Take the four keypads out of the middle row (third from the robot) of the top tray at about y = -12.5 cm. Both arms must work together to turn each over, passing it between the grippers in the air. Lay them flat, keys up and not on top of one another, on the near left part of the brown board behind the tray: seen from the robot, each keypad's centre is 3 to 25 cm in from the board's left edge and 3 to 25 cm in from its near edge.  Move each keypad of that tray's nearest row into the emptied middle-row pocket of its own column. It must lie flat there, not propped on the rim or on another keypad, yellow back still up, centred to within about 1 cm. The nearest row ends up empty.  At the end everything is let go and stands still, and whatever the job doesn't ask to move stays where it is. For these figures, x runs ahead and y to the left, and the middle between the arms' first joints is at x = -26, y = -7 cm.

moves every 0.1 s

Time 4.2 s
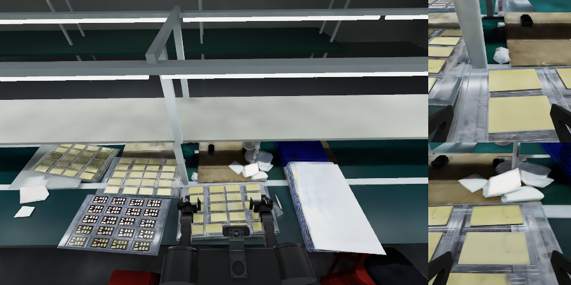C547 R573786393497538592600500503099e587781273 L460784392499536593600500501100e452782272

R499498499498495498500
R495496498497489497500
R498493498496481494466
R497492499495476491466
R497491501494472489480
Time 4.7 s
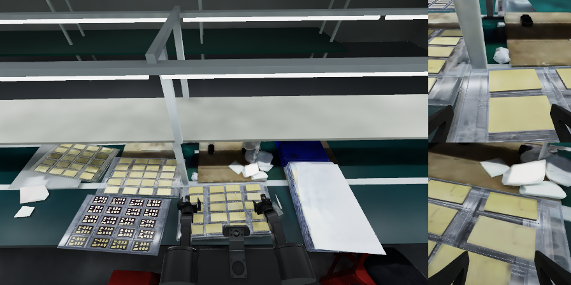C547 R571787390474550583594493533064e603776277 L460784392499536593600500501100e452782272

R494493500492468489500
R498498500492468487500
R500503500491469488500
R498505500490468488500
R499505501490469488500
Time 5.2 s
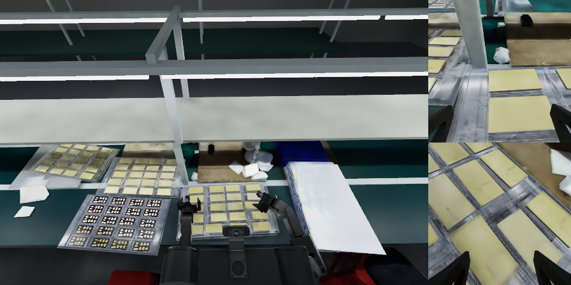C547 R567786387445569547555487583064e626761297 L460784392499536593600500501100e452782272

R501505502489470488500
R500506500489469488500
R499506501490472490500
R501506502491477491500
R500508501493483493500
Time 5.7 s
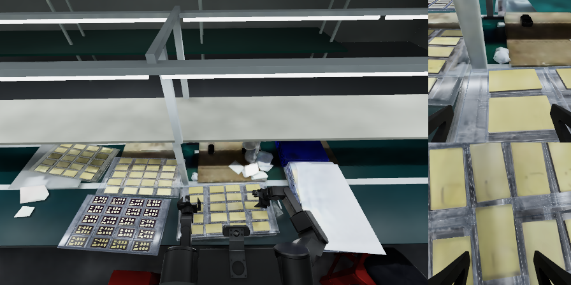C547 R566787386447585506505496600064e630746321 L460784392499536593600500501100e452782272

R497508500495488495500
R495511499497494499500
R495513501
R493512501e496502504
R491509499e498499504
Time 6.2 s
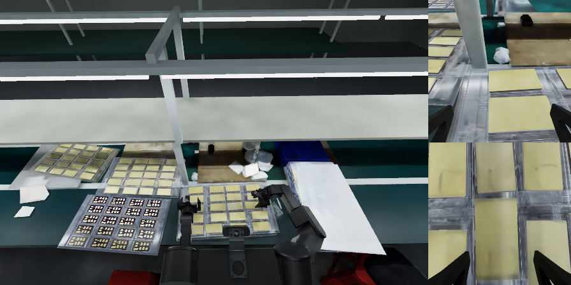C547 R567791386449586500498498600064e629744326 L460784392499536593600500501100e452782272

R497507497
R497502499
R497500500
R497500500
R497500500
R497500500
R497500500
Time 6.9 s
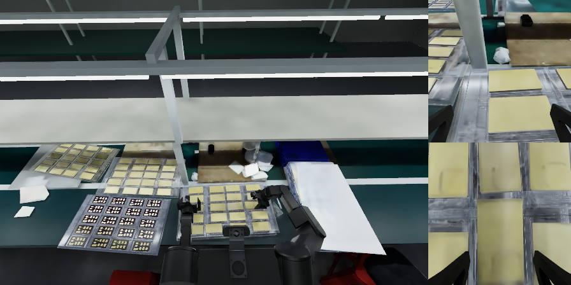C547 R566794385449586499497500600064e629744326 L460784392499536593600500501100e452782272

R498499501
hold
R498502500
R497506498500500501500
R498508498
R496509497e500500501
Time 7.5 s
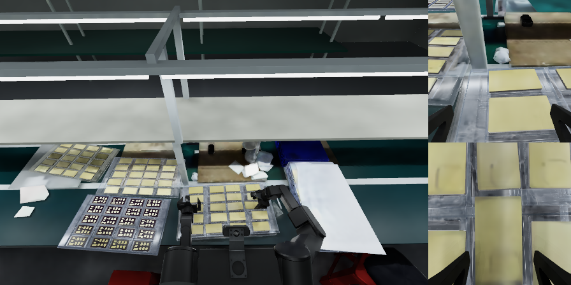C547 R566795386449586500497499600064e629744327 L460784392499536593600500501100e452782272

R495509496e501498501
R499509495
R500505498
R500504499
R500504499
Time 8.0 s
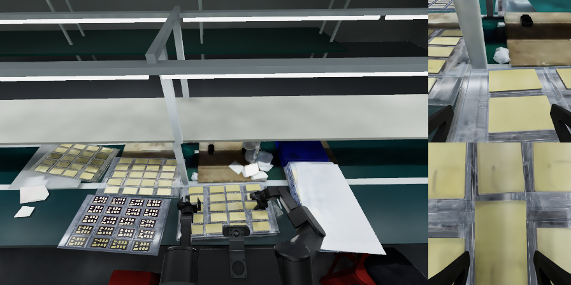C547 R565797385448586499497499600064e628744327 L460784392499536593600500501100e452782272

R500504499e503494503
R500503499e504493503
R504503498
R506499500
R505499500
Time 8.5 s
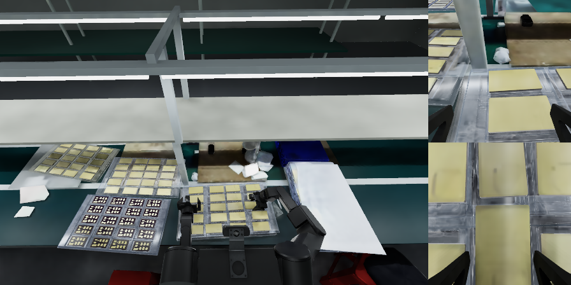C547 R563798385447585498496500600064e629743328 L460784392499536593600500501100e452782272

R503499500
R503499500
R502499500
hold
hold
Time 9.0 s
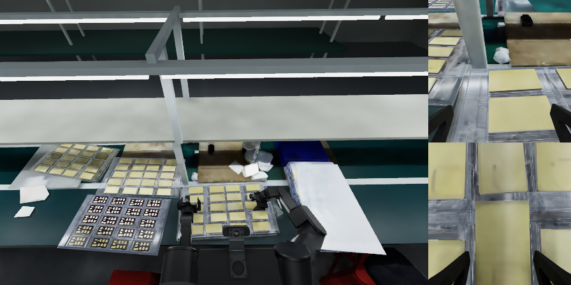C547 R564798385448585498497500600064e629742328 L460784392499536593600500501100e452782272

hold
hold
R499499500500499501481 L501493499
R500500500500499501481 L503486498500501498500
R501495502500500500491 L508477496501506492473
R500490502500500500494 L512473494501510487473
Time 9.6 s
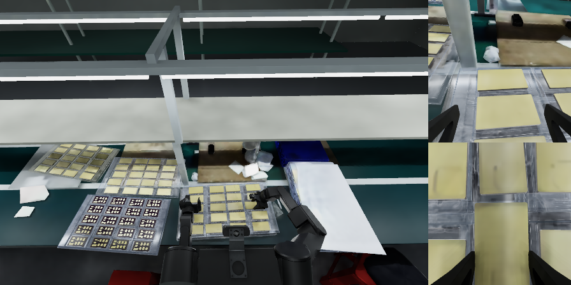C547 R564797385448585498496500600053e629742328 L464780391509539592599489495079e451781271

R498481502499500502494e508484506 L507475492502511487485
R496476500499500503494e510481507 L506479492502512485500
R491474500495504509504 L509486490500512485500
R483474498490508517500 L510489490500512485500
R481480499487510519500 L512491489499513485500
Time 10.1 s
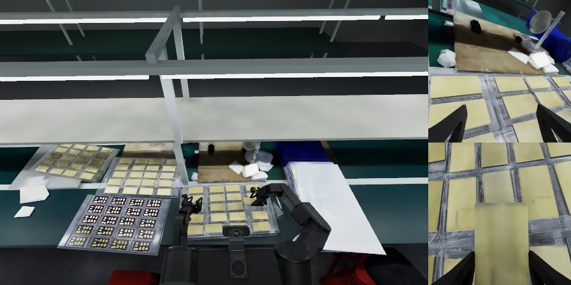C547 R557783385431572495505511599053e632736329 L474770386543528586586458471071e446780271

R479480500485512523500 L512497489498513485500
R480486501485513522500 L512501490498513485500
R477489499484513523500 L513505491496513485500
R472494494483512524500 L514505492496513484500
R469493495483512524500 L517504494497513484500
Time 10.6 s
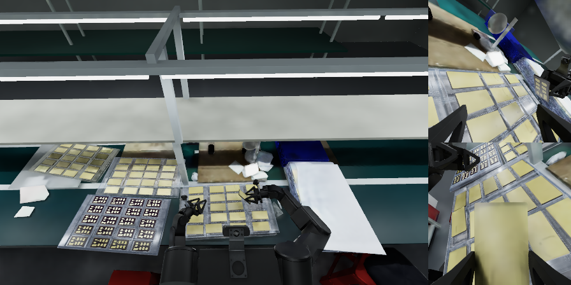C547 R548773387407537502519543589053e632740326 L483767381569510571558434453071e443779272

R463489495484512526500 L520504495497514484500
R460485494486511527500 L520501497498514484500
R462484495486511527500 L520500500498514484500
R462485496485511527500 L521502500498515484500
R461484496485512528500 L523502502498514484500
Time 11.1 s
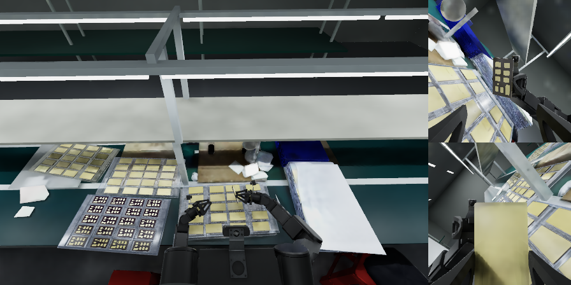C547 R531765388402496521512572568053e624753321 L494765377585485550519420443071e443780278

R461484496486512528500 L525501504497514483500
R461483495490508520500 L528499506498510489500
R462483497494504512500e468525493 L531498509498505495500
R473480499499501507500e477515498 L525495506499502497500
R481485499501501505500 L518496506
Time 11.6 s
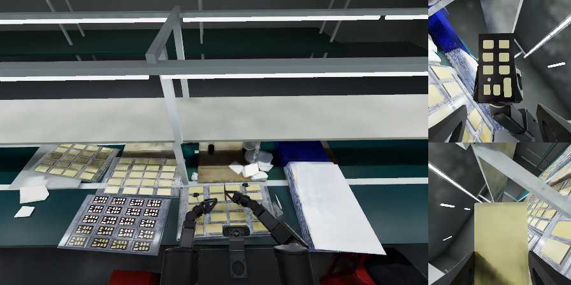C547 R516758388408478533501582557053e612764317 L504764379587474541501418443071e447781285

R491495499 L510497504
R496497500 L506497503
R497497500 L504498502
R497498500 L505498502
R497498500 L505498502
R497498500 L504499502
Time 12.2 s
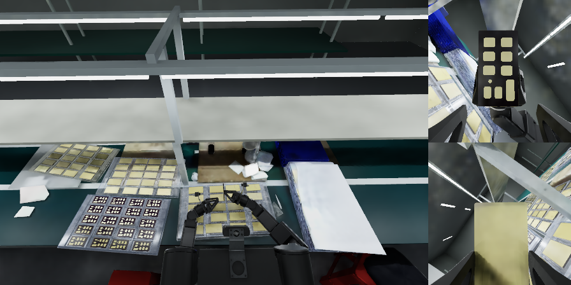C547 R514757389409477533500582558053e611765317 L506763380588473540501418443071e448781286

R498500499 L502500501
hold
hold
hold
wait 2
L507500503501499499500
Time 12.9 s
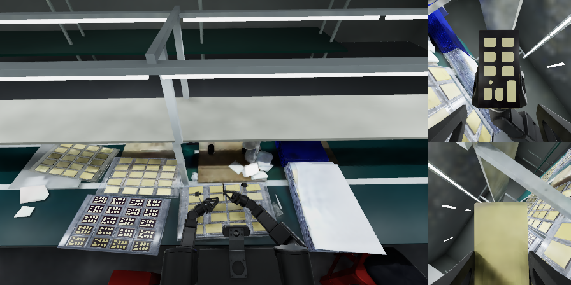C547 R514758388409476534500582557053e610765317 L507763380587473541501418443071e449781286

L515500505501498498500
L519497506
L518495506
L511495506
L507496504
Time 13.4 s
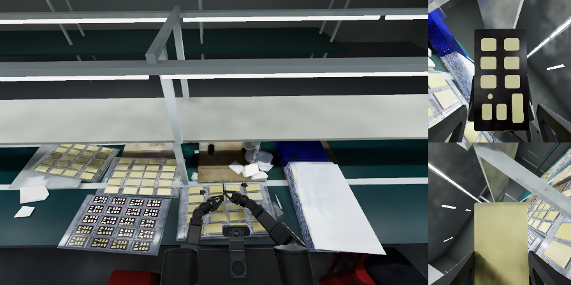C547 R514758388409476534500582557053e610765317 L514762383586471541500418443071e455782289

L503500502
hold
hold
hold
hold
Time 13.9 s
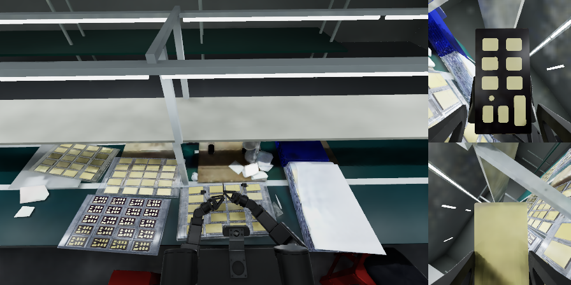C547 R514758388409476534500582557053e610765317 L515762383586471541500418443071e455782289

L500499500500500500475
L500499500500500500475
R500500500500500500514 L500499499500500500487
R500499500500500500511 L499499499500500500494
R503501499500500500507 L498498499500500500494
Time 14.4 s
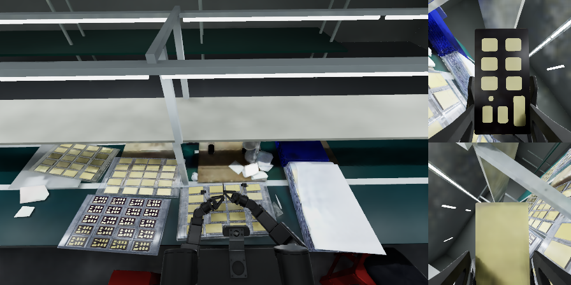C547 R514758388409476534500582557063e610765317 L515762383586472542500418443053e455782290

R506501498 L495499499500500500494
R516504497501498497500 L489497505501500500504
R525505497502497493500 L482497512
R531507499506494484500 L473499526498496508500
R532505499511490477500 L464506534494493517500
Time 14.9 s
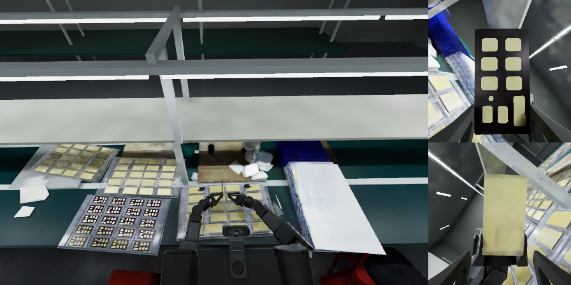C547 R522761385404487525506579561063e617761316 L511762390587479544506415447053e453781294

R529504500516487473500 L460506536494492524500
R525508498517485471500 L463502536495491527500
R511519496515485470500 L467499537496491527500
R499524498514486469500 L470500535496492527500
R487521499514485471500e491486528 L473506534495493527500
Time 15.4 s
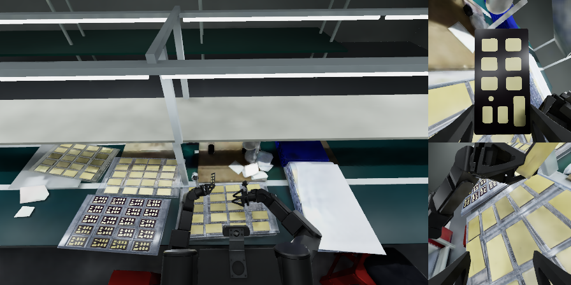C547 R528771382407536501520549585063e624748327 L496769408578528557553423465053e442774308

R482516500515485472500e484488531 L476509534494493527500
R474512500515484473500 L476514535492492527500
R472510497515482472500 L476518535491492527500
R473509498515483473500 L476524534491492527500
R474511499515483473500 L476527533491492527500
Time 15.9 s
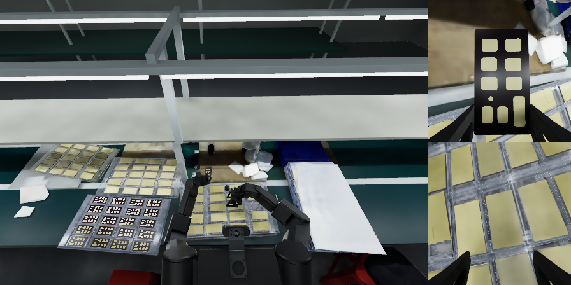C547 R519782382440580495512515598063e612743343 L487777426545567559588455484053e440764327

R474512498513484475500 L476532531489492527500
R474512499512486478500 L479534530489491527500
R477515501507492487500 L485540528489492525500
R480519502502498495500 L494546524489493522500
R494520504 L494548516492495513500
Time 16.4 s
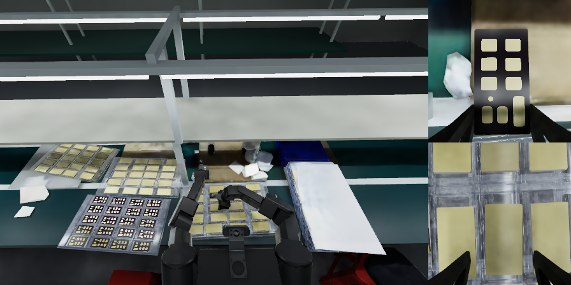C547 R507787381461592500498499600063e597741352 L479790440504585552600495500053e446752344

R501519502 L493546508494498504500
R505517501 L488537500495498502500
R504516498 L491526497496498500500
R502510498 L500510499
R502506498 L503503499
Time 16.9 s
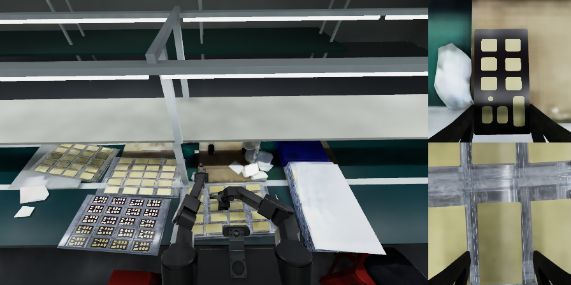C547 R507792383462592501500499600063e596742352 L476805443498588548600501502053e451750347

R501504498 L502500500
R502505499
R502504499
R502505499
R501503499
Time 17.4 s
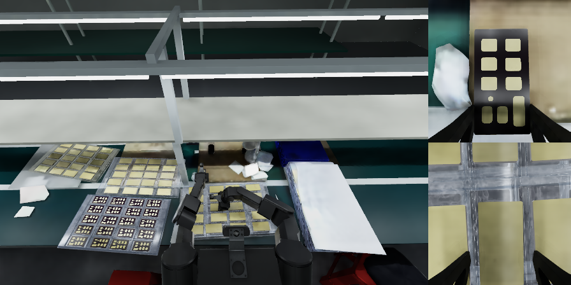C547 R507793382462593500499499600063e596742352 L477805443499588548600500502053e451750348

hold
hold
hold
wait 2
R500503499 L500504500
R499507499500499500500 L500508499500499499500
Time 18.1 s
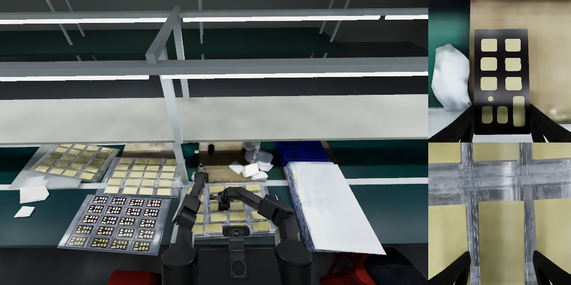C547 R507794382462593500499500600063e596742352 L476805443500588548600499502053e451750348

R499509498 L500510498
R500510498 L501510498
R500508498 L501510498
R500507499 L501508498
R500505499 L500506498
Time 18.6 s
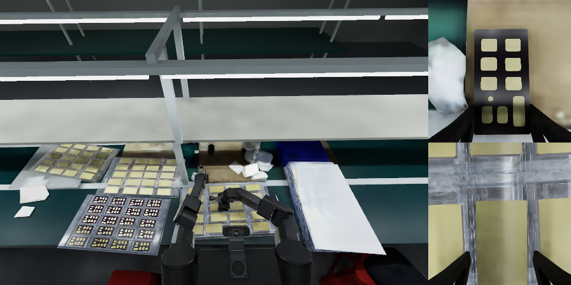C547 R507797382463593500499499600063e595743352 L476809443500588548600499503053e452750348

R500505498 L500505499
R500505498 L501505499
R500505498 L501504499
R500503499 L501502499
hold
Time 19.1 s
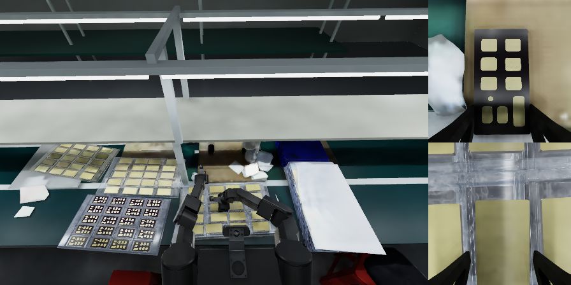C547 R507799382463593500499500600063e595743352 L476810442500588548600499503053e452750348

hold
hold
L501500500500501499514
R499502499 L501501500500501499507
R500501499500500500483 L499497502
R500501499499500500483 L498493503
